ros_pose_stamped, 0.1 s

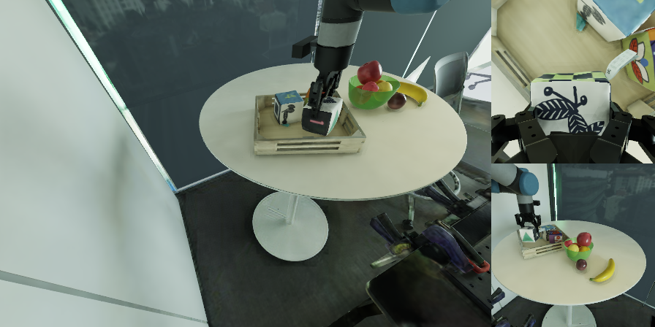R 552 151 108, -1 0 -100, 43 -91 0, 67. Camera 218 511 379, 66 -24 -72, -42 -90 -9
pose: {position: {x: 0.5523, y: 0.1509, z: 0.1081}, orientation: {x: -0.976, y: -0.218, z: 0.003, w: 0.001}}
gripper: {position: 0.0668}

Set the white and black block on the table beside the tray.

pose: {position: {x: 0.5049, y: 0.1506, z: 0.1627}, orientation: {x: -0.959, y: -0.284, z: 0.000, w: -0.001}}
gripper: {position: 0.0267}
